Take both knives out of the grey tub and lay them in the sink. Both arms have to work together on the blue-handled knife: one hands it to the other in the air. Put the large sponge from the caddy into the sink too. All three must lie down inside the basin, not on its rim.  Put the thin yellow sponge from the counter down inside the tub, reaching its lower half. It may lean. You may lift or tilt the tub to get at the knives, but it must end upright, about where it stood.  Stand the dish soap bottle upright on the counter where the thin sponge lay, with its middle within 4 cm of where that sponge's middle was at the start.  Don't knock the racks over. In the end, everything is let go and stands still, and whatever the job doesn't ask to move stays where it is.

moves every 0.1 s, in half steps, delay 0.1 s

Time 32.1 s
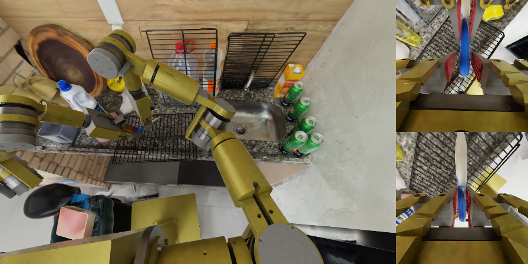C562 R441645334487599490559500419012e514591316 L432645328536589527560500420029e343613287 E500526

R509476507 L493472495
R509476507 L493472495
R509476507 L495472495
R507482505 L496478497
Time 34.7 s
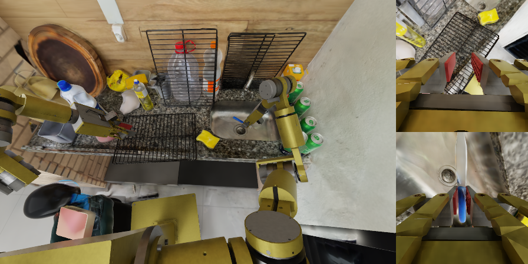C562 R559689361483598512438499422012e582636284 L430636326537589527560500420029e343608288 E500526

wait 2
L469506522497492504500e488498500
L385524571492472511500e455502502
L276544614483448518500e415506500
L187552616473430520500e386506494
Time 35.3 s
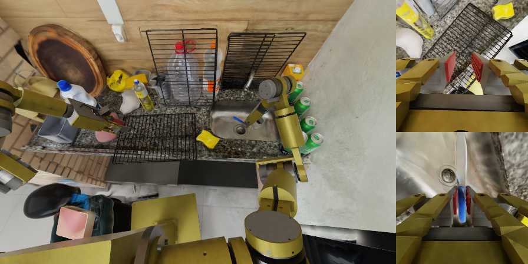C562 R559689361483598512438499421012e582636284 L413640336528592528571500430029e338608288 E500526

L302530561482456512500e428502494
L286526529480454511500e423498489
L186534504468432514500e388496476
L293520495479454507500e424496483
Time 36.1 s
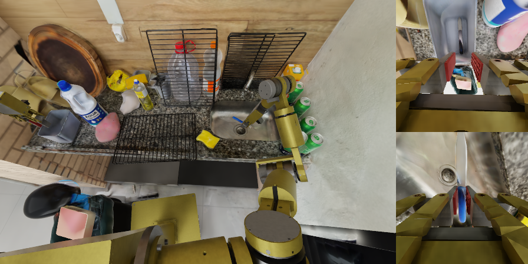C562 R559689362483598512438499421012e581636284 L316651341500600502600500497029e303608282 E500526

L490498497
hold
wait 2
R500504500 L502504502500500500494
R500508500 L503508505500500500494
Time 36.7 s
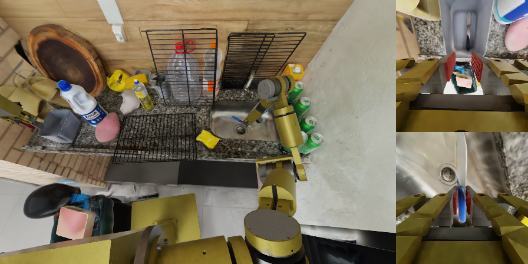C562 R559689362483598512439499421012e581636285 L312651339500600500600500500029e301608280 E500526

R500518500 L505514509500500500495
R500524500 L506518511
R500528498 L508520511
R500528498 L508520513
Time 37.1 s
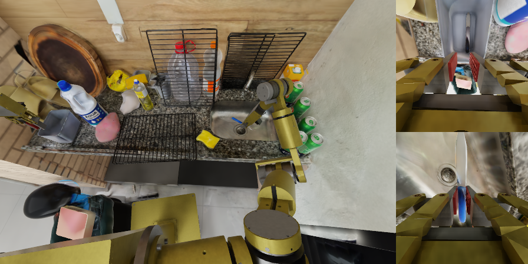C562 R559693362483598512439500421012e581638284 L313654341500600501600500500023e301609281 E500526

R500528498 L508520513
R500526500 L508520511
R500526500 L508522511e518512503
R498528498 L507522509500498498500e518514503
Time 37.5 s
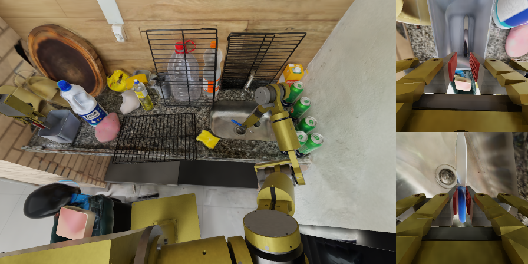C562 R559699362483598513439500421012e581640282 L315659344499600501600501500023e303610281 E500526

R498528498 L507524505499498494500
R500528498 L504524503499498492500
R500528498 L500524500499498490500
R500526500 L500526500500500488500
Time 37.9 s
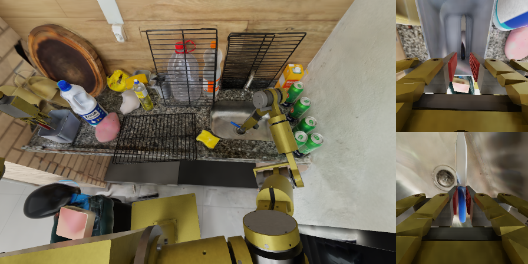C562 R559705362483598513439500421012e580642280 L317664346504600501600496501023e304613281 E500526

R500526500 L500526500500500488500
R500528498 L500526498500498488500
R498528498 L500526498500498488500
R498526500 L498526500499498490500
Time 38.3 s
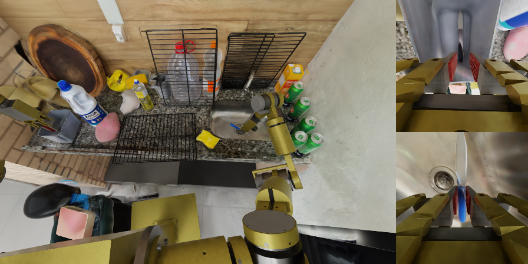C562 R559710362483598513439500421012e579644279 L317669346513599501599487502023e302616279 E500526

R500526500 L498526500499498490500
R500528498 L500526498500498488500
R498528498 L500524498499498492500
R500528498 L500524500501500496500
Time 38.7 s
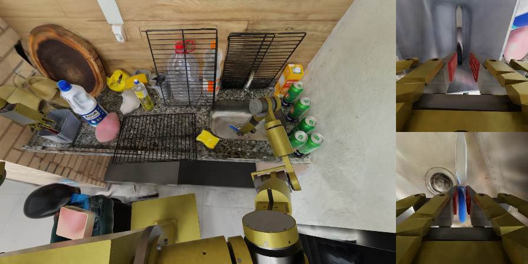C562 R559716362483598513438500421012e578645278 L317675346521598501598479503023e300619277 E500526

R500526498 L500526500
R500526500 L500528498
R500528500 L500526498
R498528498 L500524500
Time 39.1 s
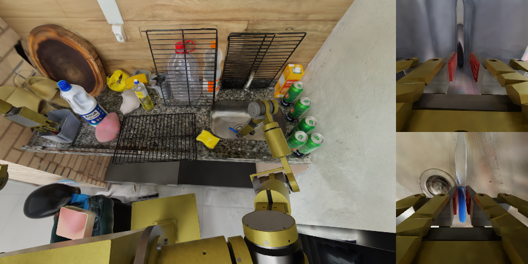C562 R559722362483598513438500421012e578647277 L317681345522597501597478503023e300622275 E500526

R498520498 L500524500
R500514498 L500522498
R500506500500500500520 L500520498
R500500500500500500520 L500520500
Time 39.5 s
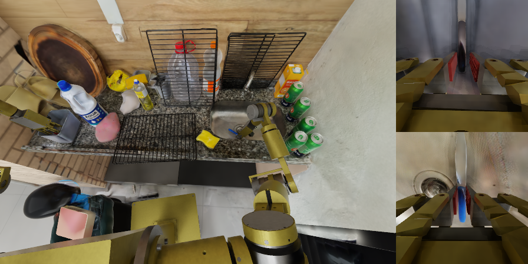C562 R559726362483598512438500421013e577648276 L317685346523597501597477503023e300625274 E500526

R500498500500500500516 L500514500
R500500500500500500505 L502510498
L500504500500500500494
R500498500 L500500500500500500494
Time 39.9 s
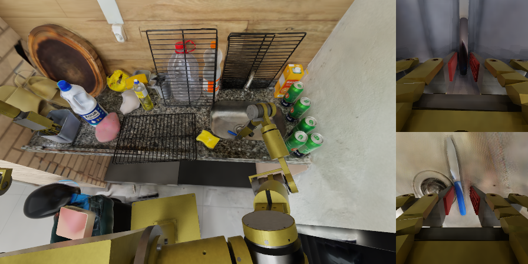C562 R559726362483598512438500421030e577648276 L317688345523597501597477503023e300626273 E500526

R500492500 L500498500500500500488
R500490500 L500500500500500500490
R500484500 L500498500500500500492
R500476500 L500498500500500500492
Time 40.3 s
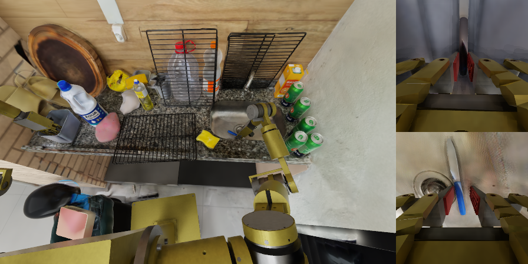C562 R559725362484598512439499421030e577648276 L317688345523597501597477503014e300626273 E500526

R500472500500500500505 L500498500500500500495
R500472500500502500505 L500498500500500500495
R502472502 L500498500500500500504
R500472502
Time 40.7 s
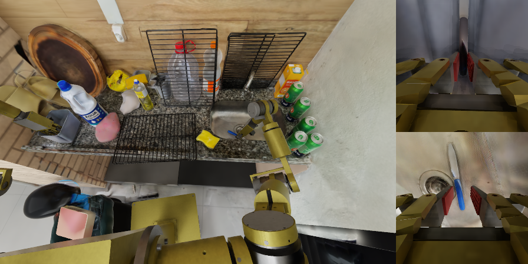C562 R559720362484598512438499421033e578647277 L317688345523597501597477503013e300626273 E500526

R500472500 L500494500
R500472500 L500490500
R502472502 L500480500
R502472502 L500474500
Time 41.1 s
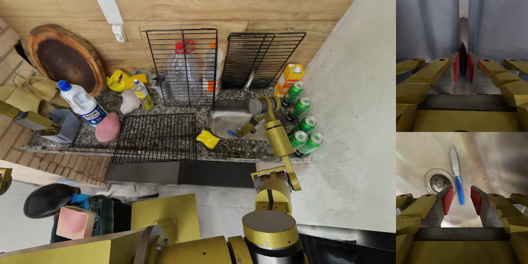C562 R559715362484598512438499421033e579645278 L317687345522597501597478503013e300625274 E500526

R500472500 L498472502
R500472500 L498472502
R500472500 L500472500
R500472502 L500472500
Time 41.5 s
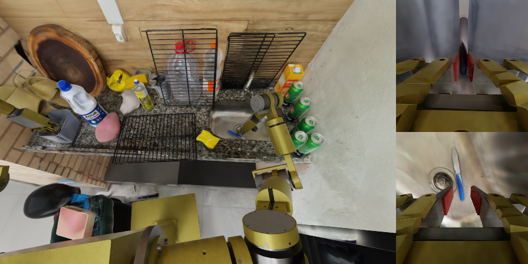C562 R559709362484598512438499421033e579643279 L317682345522598501597478503013e300623275 E500526

R500472502 L498470502
R500472500 L500470502
R500478500 L500470502499500506500
R502484502 L500472500501502510500
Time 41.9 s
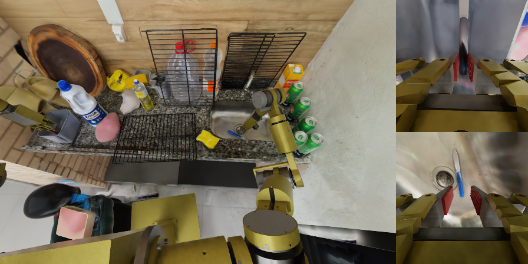C562 R559703362484598512438499421033e580642280 L317676345521598501598479503013e300620276 E500526

R502492502 L500472500500502512500
L500472500500502512500
L500470502500502512500
L500472502500502512500
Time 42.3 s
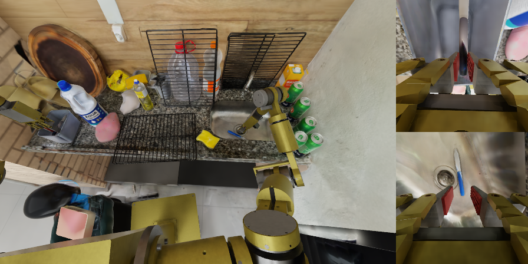C562 R559702362484598512438499421033e580641281 L316670345513599500599487502013e302617278 E500526

L500472502500502512500
L500472500500502512500
L500472498503502510500
L500474498503502510500
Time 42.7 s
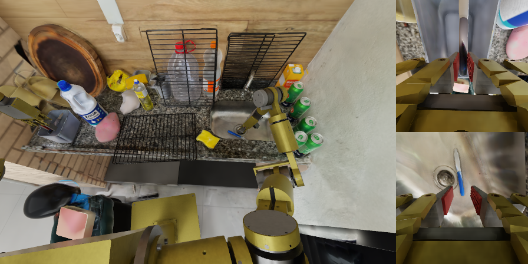C562 R559702362484598512438499421033e580641281 L316665345504600500600496501013e304614280 E500526

L503482490505504507500e508516497
L507486483510506503500e502534488
L507492477510506499500
L508494475512508500500
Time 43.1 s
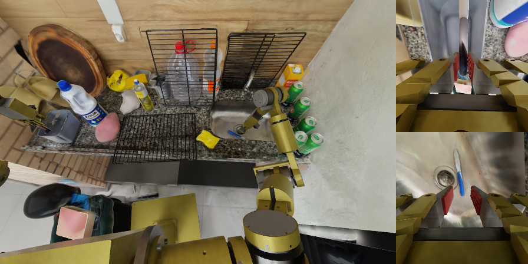C562 R559702362484598512438499421033e580641281 L317660343500600506600500497013e305617279 E500526

L506494475510512499500
L506496475508516499500
L506496475504524499500
L506496475500530500500
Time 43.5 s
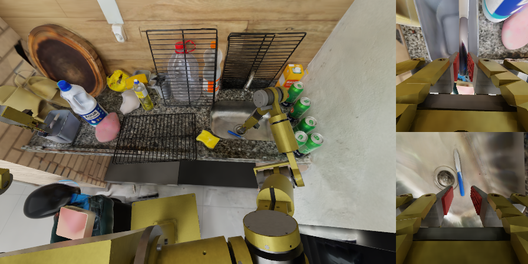C562 R559702362484598512438499421033e580641281 L319659338501599512599500486013e302624276 E500526

L504496486500518500500
L504496488500516500500
L505496482500524500500
L502496484500520500500
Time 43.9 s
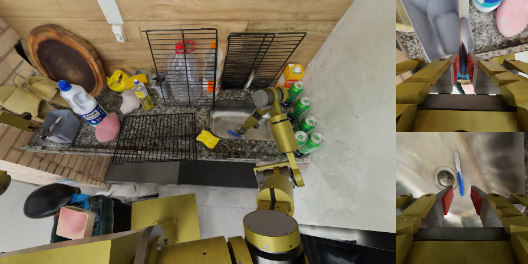C562 R559702362484598512438499421033e580641281 L320659334504599512595500470013e300625274 E500526

L502492486502518498500
L504490486505520497500
L504492488505518497500
L501490492507514497500
